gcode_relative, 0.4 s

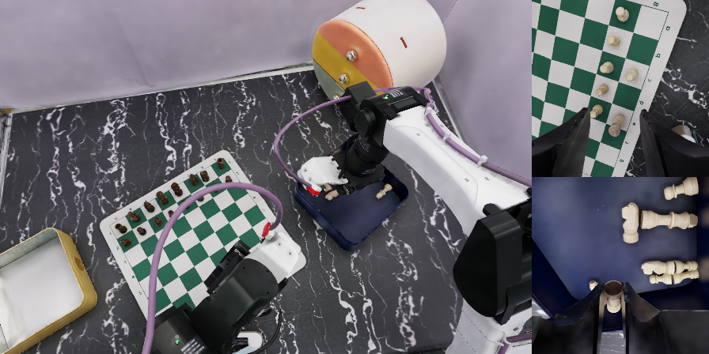R 385 -232 79, -10 20 -98, 97 25 -5, 16. L 230 24 123, 52 -36 -78, -73 -66 -19, 46. Camera 144 2 754, 39 -7 -92, -18 -98 0

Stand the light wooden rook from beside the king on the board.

T1 G91 G1 X-2.2 Y28.5 Z10.0 A2.3 B9.2 C-25.7 S0.0
T2 G91 G1 X7.1 Y-32.5 Z12.8 A-0.1 B-12.4 C1.3 S47.6
